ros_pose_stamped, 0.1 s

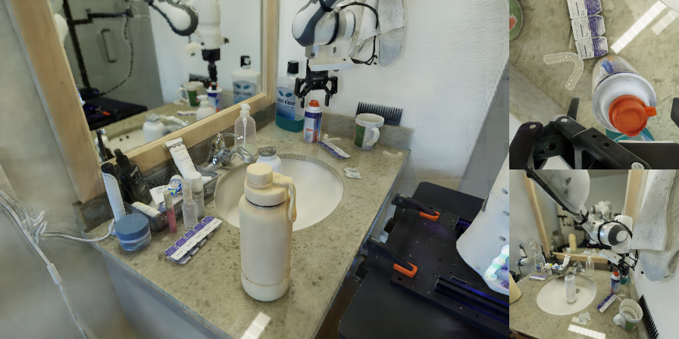R 588 -340 131, -2 1 -100, 66 75 -1, 87. Camera 112 617 495, 53 -68 -51, -79 -61 -1
pose: {position: {x: 0.5882, y: -0.3396, z: 0.1311}, orientation: {x: -0.350, y: -0.937, z: -0.002, w: 0.013}}
gripper: {position: 0.0866}

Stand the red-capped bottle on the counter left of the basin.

pose: {position: {x: 0.5897, y: -0.3414, z: 0.0986}, orientation: {x: -0.348, y: -0.938, z: 0.001, w: 0.002}}
